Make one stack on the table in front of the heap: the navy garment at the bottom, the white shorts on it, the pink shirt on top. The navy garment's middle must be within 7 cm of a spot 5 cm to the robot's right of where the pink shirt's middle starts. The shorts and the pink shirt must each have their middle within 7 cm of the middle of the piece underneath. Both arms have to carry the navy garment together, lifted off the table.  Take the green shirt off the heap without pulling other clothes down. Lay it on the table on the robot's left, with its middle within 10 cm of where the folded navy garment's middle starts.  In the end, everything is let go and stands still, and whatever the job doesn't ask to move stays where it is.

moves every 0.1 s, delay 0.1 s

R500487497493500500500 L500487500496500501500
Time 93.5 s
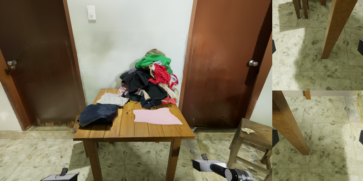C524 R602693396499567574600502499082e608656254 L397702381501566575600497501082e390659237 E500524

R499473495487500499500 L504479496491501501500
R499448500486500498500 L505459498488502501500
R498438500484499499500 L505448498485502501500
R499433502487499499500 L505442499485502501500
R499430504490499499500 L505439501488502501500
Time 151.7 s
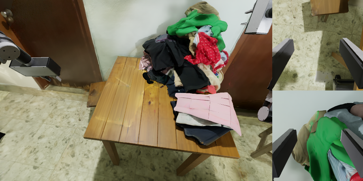C547 R637557432516541590492591460044e622600315 L393612376501592538600499501045e349603299 E500547

B496501521
B496501521
B496501521
B496501521
B496501521
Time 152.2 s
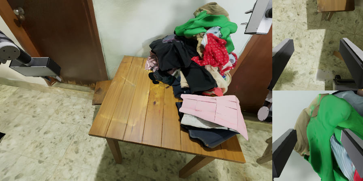C547 R637557432516541590492591460044e622600315 L393612376501592538600499501045e349603299 E500547

B496501521
B496501521
B496501521
B496501521
B496501521
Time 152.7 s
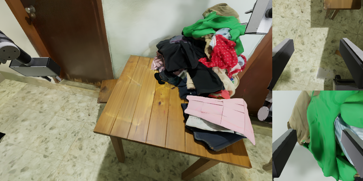C547 R637560431516541590492591460044e622603314 L394616373500592538600499501045e350607296 E500547

B496501521
B497500516
B498500510
B498500506
hold
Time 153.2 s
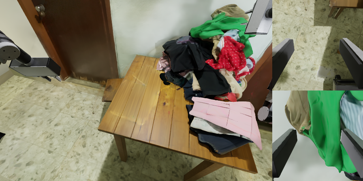C547 R639561432516541590492591460044e624604315 L395617376501592538600499500045e351608299 E500547

hold
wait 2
R501503508
R501506515
R501510523
R501511529
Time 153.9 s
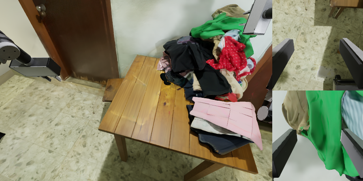C547 R640563436517541590492591460044e623603316 L396617376501592538600499500045e351608300 E500547

R501511528e488494506
R502510525e487494506
R501509521
R502507517
R501505511
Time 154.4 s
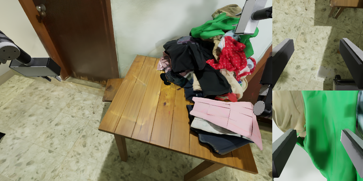C547 R641569450517541590492591460044e619600319 L396617376501592538600499500045e351608300 E500547

R501503506
R501501503501500500460
R500500502501500500460e493501501
R500500501500500500482e492499502
R499500501500500501489
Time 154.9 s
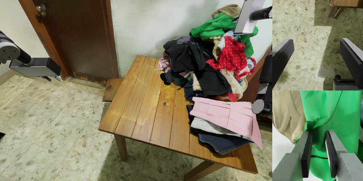C547 R641569452517540590493592460012e618599319 L396617376501592538600499500045e351608300 E500547

R500500501500500500489
R500500501500500500489
hold
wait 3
R500492499504500499490
R500484498507501499490
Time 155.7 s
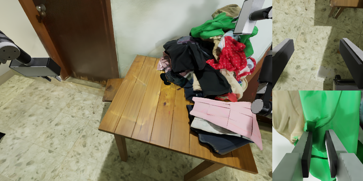C547 R641569453517539590493592461012e617599319 L396617376501592538600499500045e351608300 E500547

R499474496511500498490
R498463495516499497490
R496460495517499497490
R493460494516499497490e492511495
R490455493517498497490e491508497
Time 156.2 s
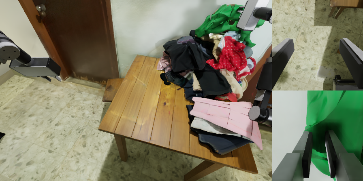C547 R640552451517514597497599486011e616605316 L396617376501592538600499500045e351608300 E500547

R487455493517497497490
R482456491516495498491
R476461490514494498491
R466471488509493498491
R455478486505491499491
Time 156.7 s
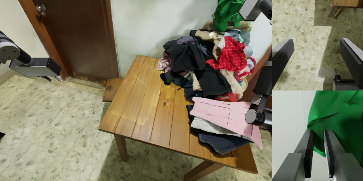C547 R630530446509485599500599515010e614608315 L396617376501592538600499500045e351608300 E500547

R445485484502489499491e482503501
R441490484500488499491e479503501
R439494483500487500491
R438496482499486499491
R441504481497487498491
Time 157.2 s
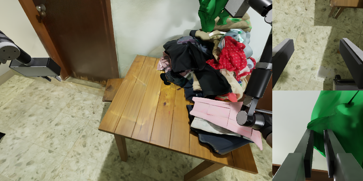C547 R599524438487483598497599516009e606610315 L396617376501592538600499500045e351608300 E500547

R441510480496487498491e479506497
R441514478495486498491e478506497
R441518478495486497492
R442520478494486496492
R444521478494486496492
